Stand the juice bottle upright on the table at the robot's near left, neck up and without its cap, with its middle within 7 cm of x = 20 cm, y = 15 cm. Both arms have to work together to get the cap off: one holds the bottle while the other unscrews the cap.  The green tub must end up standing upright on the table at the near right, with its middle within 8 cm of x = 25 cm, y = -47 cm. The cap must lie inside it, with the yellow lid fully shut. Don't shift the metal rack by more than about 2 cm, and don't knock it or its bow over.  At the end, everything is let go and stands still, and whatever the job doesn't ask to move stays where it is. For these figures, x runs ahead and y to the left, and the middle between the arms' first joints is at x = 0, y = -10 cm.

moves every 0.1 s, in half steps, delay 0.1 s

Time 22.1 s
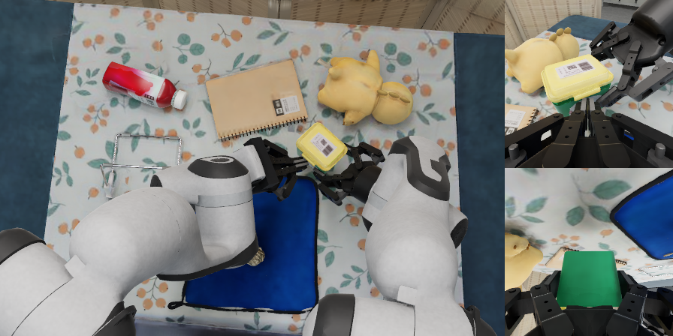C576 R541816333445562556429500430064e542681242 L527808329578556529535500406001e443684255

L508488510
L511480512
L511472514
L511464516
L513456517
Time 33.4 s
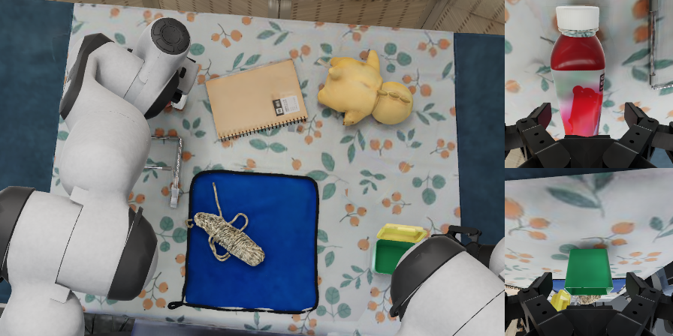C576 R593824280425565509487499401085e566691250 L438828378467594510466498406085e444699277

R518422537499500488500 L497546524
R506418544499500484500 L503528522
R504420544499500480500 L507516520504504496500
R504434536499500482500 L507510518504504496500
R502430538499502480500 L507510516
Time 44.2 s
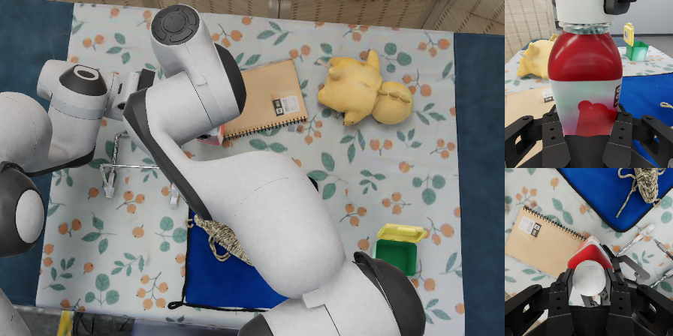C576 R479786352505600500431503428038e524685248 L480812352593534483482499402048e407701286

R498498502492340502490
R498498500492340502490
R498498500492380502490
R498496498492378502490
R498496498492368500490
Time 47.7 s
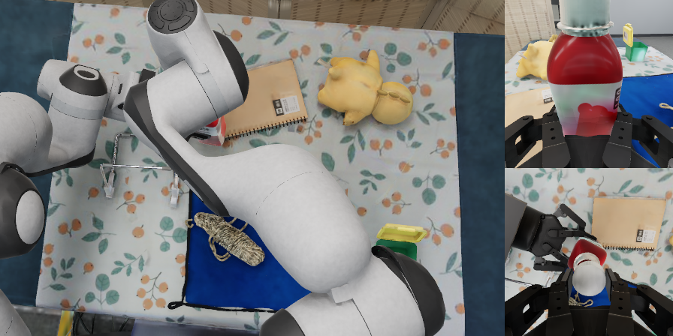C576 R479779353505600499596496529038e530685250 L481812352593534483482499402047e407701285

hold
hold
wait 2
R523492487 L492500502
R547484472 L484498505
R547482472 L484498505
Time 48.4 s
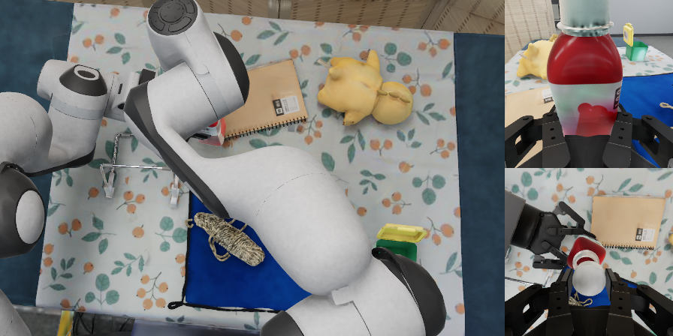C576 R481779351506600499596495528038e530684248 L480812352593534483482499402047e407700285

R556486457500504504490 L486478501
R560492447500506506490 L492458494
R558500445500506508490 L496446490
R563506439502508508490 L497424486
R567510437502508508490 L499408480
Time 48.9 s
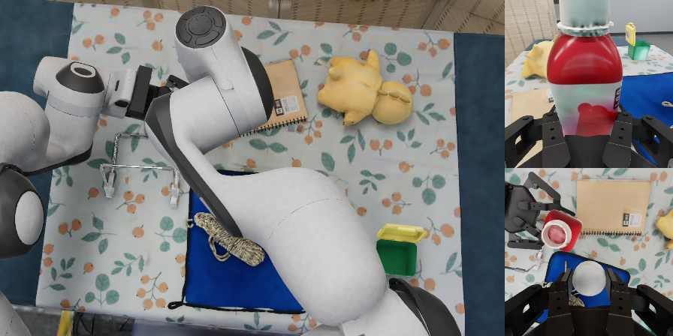C576 R493777344506600498597494525038e532679238 L479809354592535484483501402047e407699284

R563510437502510506490 L501402476
R565510437504510506490 L499394468
R565510437504510508490 L498388464
R563510437504510508490 L496386460
R565510437504510508490 L493396438
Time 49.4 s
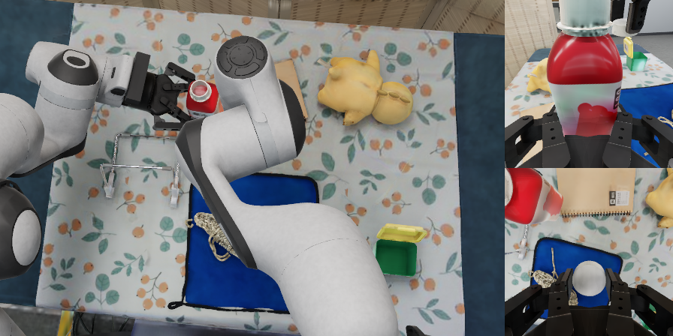C576 R506780333506600498598495519038e533675226 L480794354592534483481502402047e409692276

R567508437504510506490 L490410416494498500490
R563508439504510506490 L489424398494496502490
R563508441504510508490 L487444382494496502490
R562508443504510508490 L486460374494496502490
R562508443504508508490 L484470369494496502490
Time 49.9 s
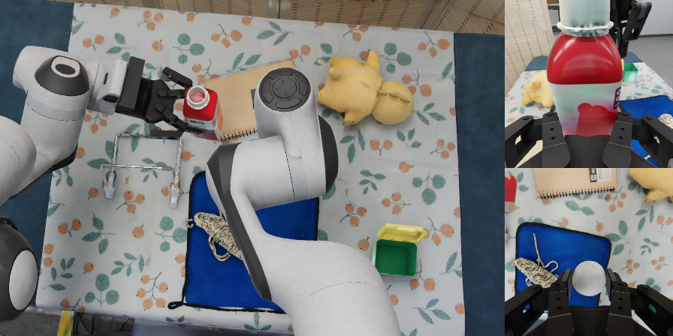C576 R519782323505600497599495512038e533673215 L480783345592535484482502402047e411683264

R542506460506506506490 L485478395
R540506460506506506490 L483480395
R542506460506508508490 L483480395500496500490
R552508454504508508490 L481480385
R540506464504506508490 L484480405
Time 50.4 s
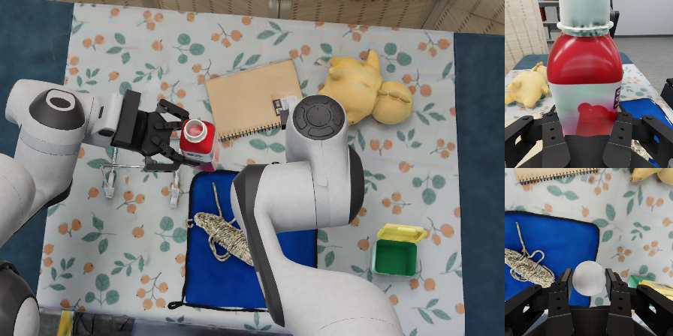C576 R530783313505600497600496507038e532673205 L479782327592536484483500401047e415677250

R544506464506508506490 L474484403500496500490
R546506462506508506490 L462488404
R554508456506508506490 L453492396500494498490
R541506466506506508490 L458492416500494498490
R542506464506506508490 L448498420
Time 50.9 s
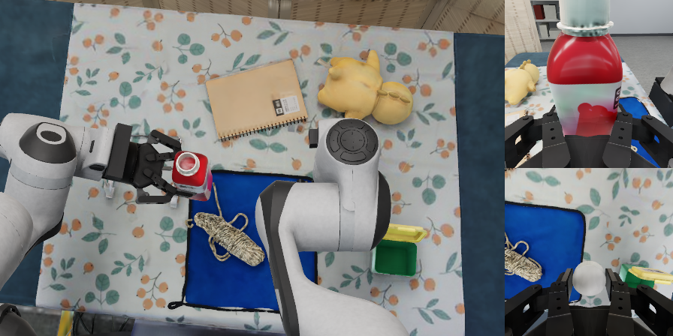C576 R541785305504600497600496502038e532673198 L474783313592537486485499401047e417674239

R544506462506508506490 L441502425
R554508456506510506490 L428508421
R541506468506506506490 L439506433
R545506466506506506490 L435508433498500498490
R548506464506506504490 L433512433
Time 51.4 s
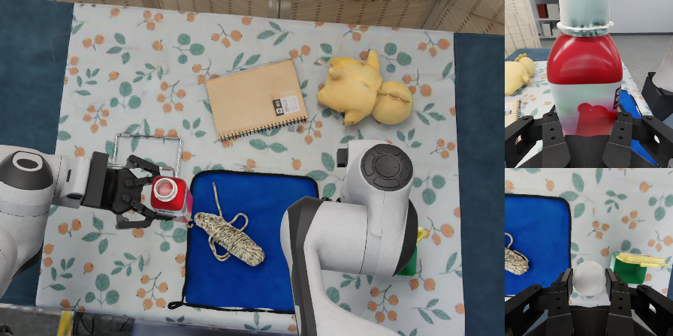C576 R549787298503600497600497497038e531674192 L465786305592537488487500401047e417673233

R558508457506508504490 L425516427498500498490
R547506468506506504490 L439510439
R553506466506506502490 L437510437
R556506463506506500490 L435510435
R564508457504506500490 L427514429500502498490
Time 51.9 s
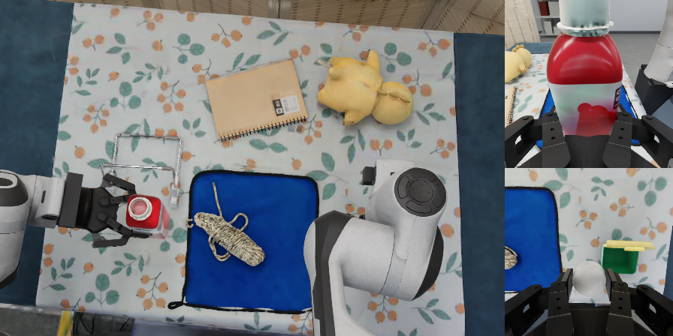C576 R559788289500600498600500491038e530676186 L452791297592538489489500401047e415673232

R553506468504504500490 L443508440
R551512470504504500490 L443510438
R549518470 L441512437
R553526468504504498490 L433518431498502496490
R541522476 L447512442496500494490
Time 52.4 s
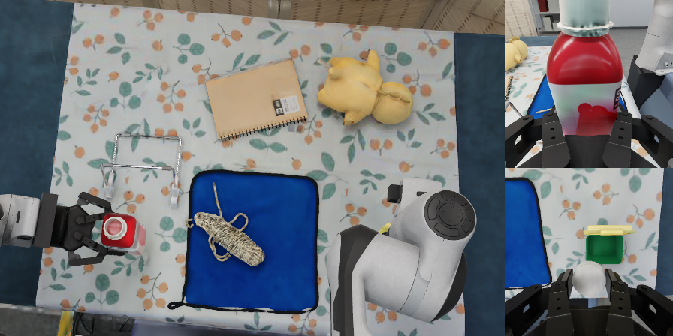C576 R568791282500600498599500487038e529677183 L440796289591540490489501401047e412673232

R537528478 L445514440496500492490
R535534482 L443518436496502492490
R537542482 L433522431496502492490
R531536487 L449514442496502492490
R522524495 L450524446498502492490
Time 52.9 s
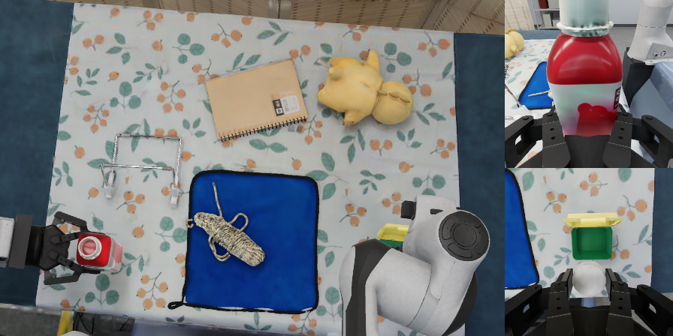C576 R574797277500600499599500486038e529677183 L428801281591541492491500400047e407674234

R514514503 L450532448498502492490
R512508509 L450538450498504494490
R511506512 L458554460496502494490
R510506510 L471564469496502496490
R510506508 L483562475496504496490
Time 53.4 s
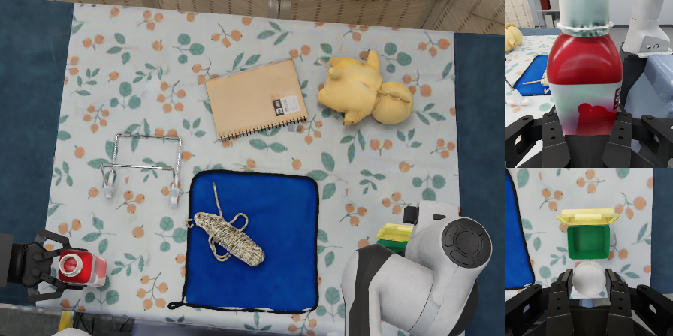C576 R575798277501600500599499486038e529677184 L420808276592540493493501400047e400676240

R508504506 L491558478496506496490
R506502504 L495548482496504494490
R504498504 L497540486498504494490
R502496504 L501532488
R502496504 L502528490
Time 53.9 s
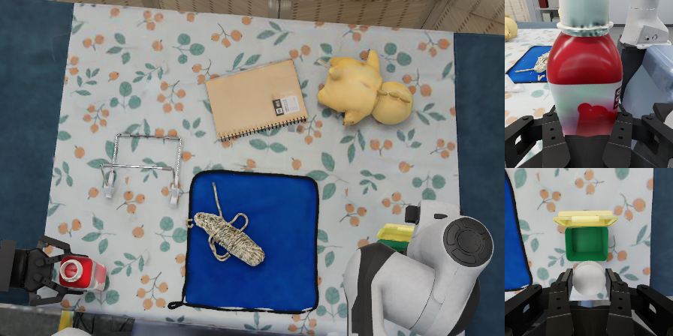C576 R576799277500600500599499487038e530676186 L419817274592539491491500400047e393680249

L504522492
L506520494
L506520494
L506520494
L508514494
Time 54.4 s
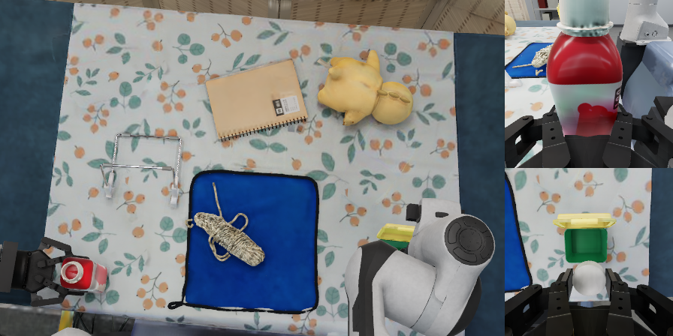C576 R576799278501600500599499487038e530676186 L418820274592539491491500400047e390682253

L508508494
L510504494
L510502494
L510500494
L510500494
L510500494
L508500494
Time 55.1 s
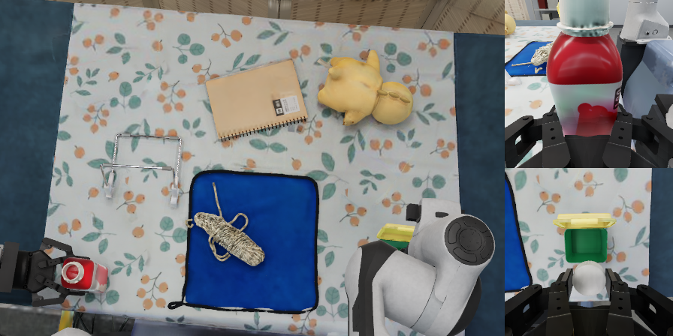C576 R576799278501600500599499487038e530676186 L419822274592538491490500400047e389683255

L506500494
L506500494
L506500494
L504500494
L504500496
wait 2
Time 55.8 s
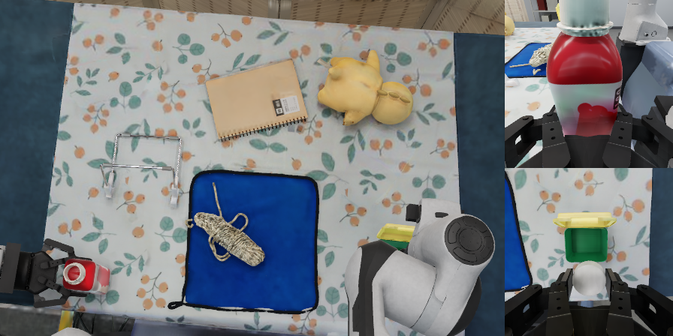C576 R576799277500600500599499487038e530676187 L419822273592537491490499400047e388683255

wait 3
R498528506 L498502500
R497556514500498500490
R497560516
R497580522
R495592528502496500490
R495572526
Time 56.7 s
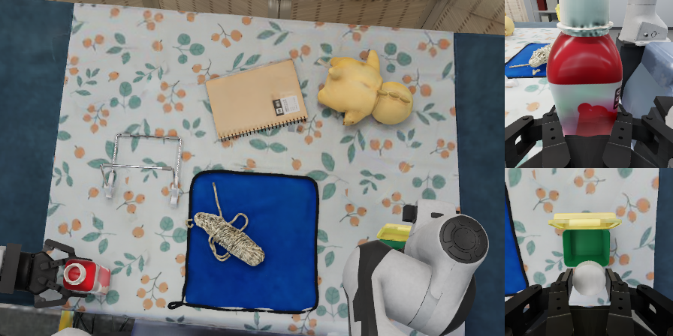C576 R576807279500600499599499487038e534674195 L420822273592537491490499400047e388683255

R495572520
R497568516
R499566514
R499568512
R498560510
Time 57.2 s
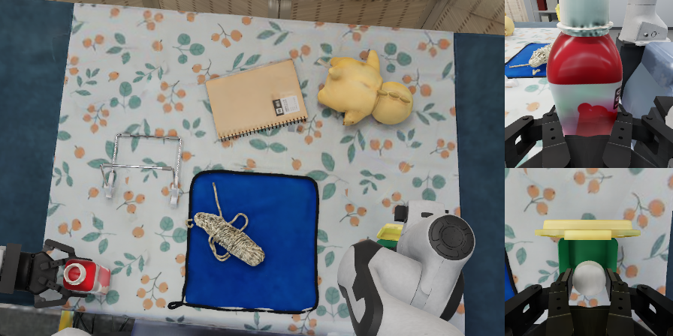C576 R575819280500600499599500489038e540673208 L420822273592537491490499400047e388683255

R498552510
R498534510
R498522510
R498522510
R498520508
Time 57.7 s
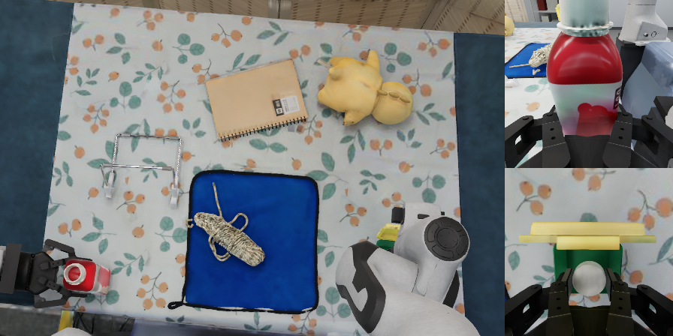C576 R575823280500600499599500489038e543673214 L420822273592537491490499400048e388683255

R498514508502502500514 L498504500500500502537
R498508508502502500508 L498504500500500502537
R500502508502502500508 L498504500500500502537
R500498508 L500502500500500500530
R500496506 L500500500500500500520
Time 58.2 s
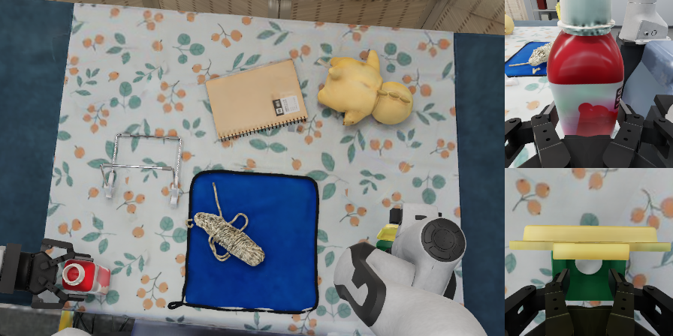C576 R575826281501600499599499489045e545674218 L419822273592538491490499400074e388683255

R500496504 L502500500500500500511
R498496502
hold
hold
hold
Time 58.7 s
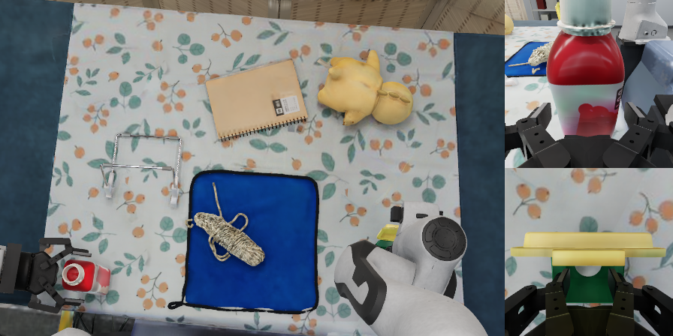C576 R575826281500600500599500488045e544673217 L419822273592538490490499401085e388684255

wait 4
R498478496 L478490501
R498458496 L456482504
R498430494 L436472507
R498410496 L422462507
R500394496 L424446511
R500386496 L429436513
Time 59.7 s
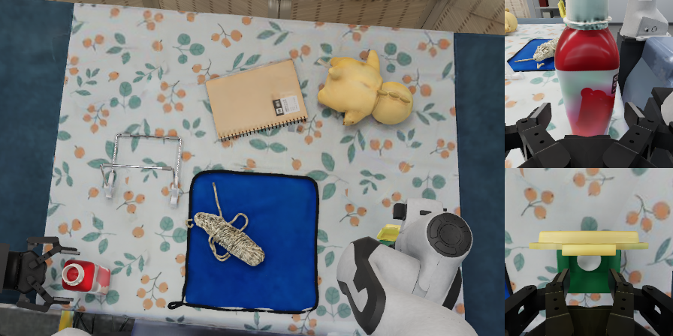C576 R575818282500600499599500488045e541673210 L412821274592539492491501400085e388683254

R500396494 L441436513496502496500
R503402516 L451418520494502496500
R504408538 L457404526494502496500
R506436536 L465406524494504498500
R505464524 L471418515494504500500
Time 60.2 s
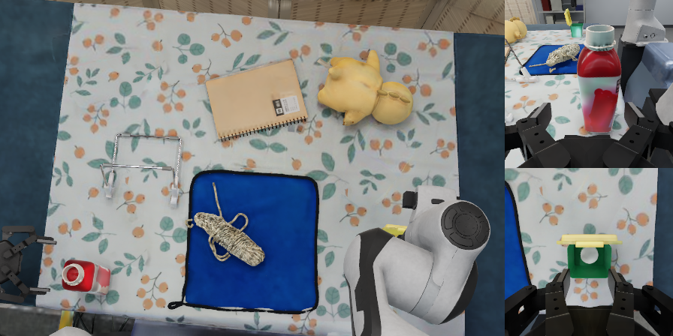C576 R576799286500600502599500488045e535674194 L403811280592538493492502400085e389681250

R502488508 L476432507494504500500
R502500496 L484444499494504498500
R502502494 L486454497494504498500
R502502494 L486458495494504498500
R502502498 L486460495494504498500
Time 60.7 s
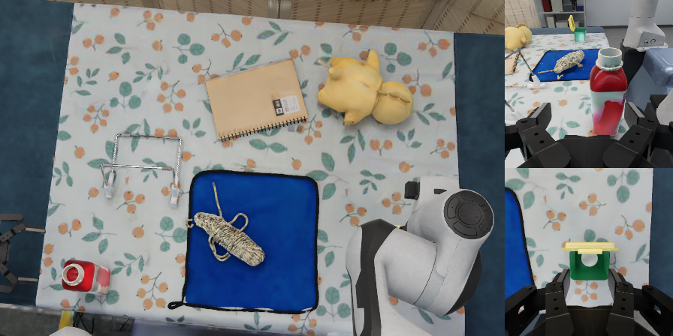C576 R575797287500600501599500488045e535674193 L401804283592538493492502400085e392679246

R504502500 L486458495492504498500
R506500500 L486460493492504498500
R506500500 L486464491492504498500
R506500500 L487470489494504500500
R506502498 L489474486494504500500
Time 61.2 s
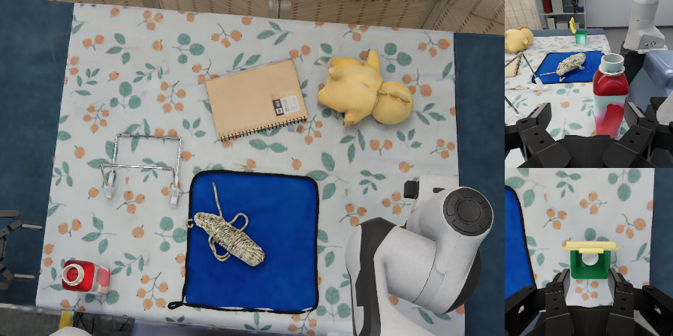C576 R575797287500600500599500488045e535674194 L401802285592538493492502400085e393678245

R506502498 L489474486494504500500
R504500498 L489476486494504498500
L491478488494502498500
L492484494
L496492496
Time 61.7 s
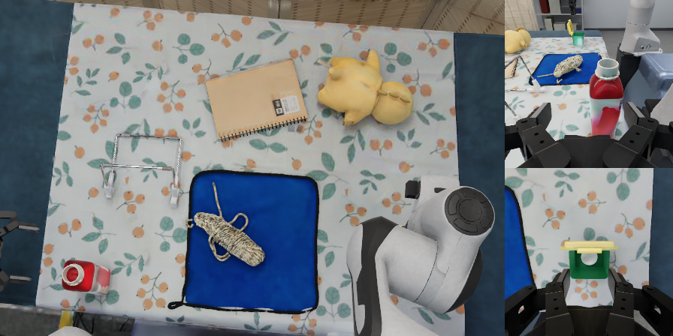C576 R576797287500600500599500488045e535674194 L399799283592538491490500400085e393678244

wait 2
L504504502
L504504502
L504504502
L504504502
L502504502
L502504500
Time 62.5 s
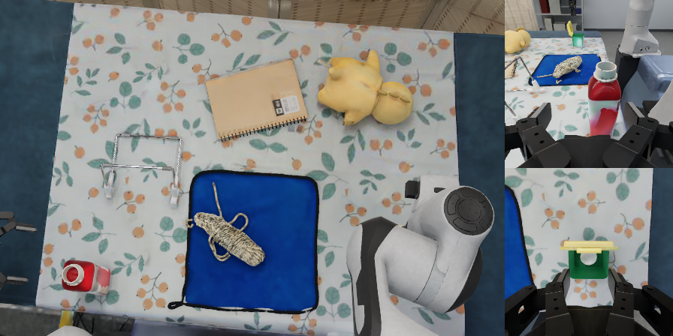C576 R576797287500600499599500488045e535674195 L399798283592538491490499400085e394678243

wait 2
R503502530
R507504560
R507506564
R505522578
R504536586
R501556568
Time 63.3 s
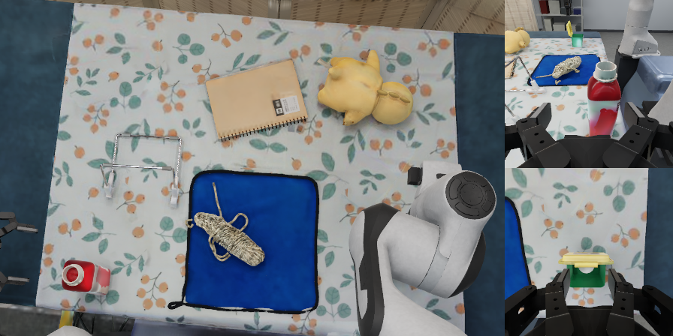C576 R578796294502600500599498489045e537673200 L399798283592537490490499401085e393678244

R498572546
R493562512
R489544488
R487524475
R488512464506502502500
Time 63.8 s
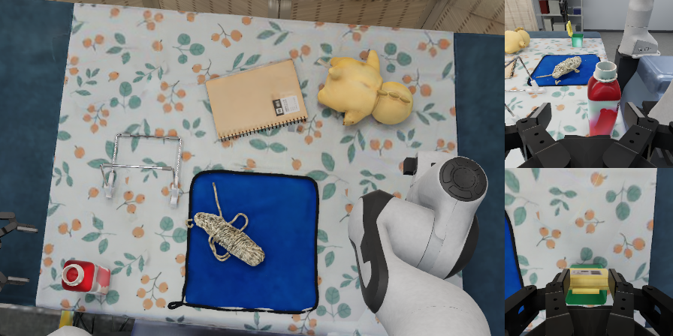C576 R578805298501600497599499489045e541673211 L399798283592537490490499401085e393678244

R488510452506502502500
R485514439
R485522429
R485530425
R485542427
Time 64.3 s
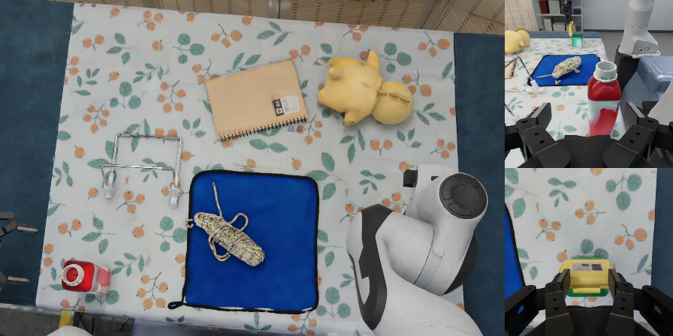C576 R577805291501600499599499487045e539673206 L399798283592537490490499401085e393678244

R487550433
R489552442
R492548454
R495534470
R497532480
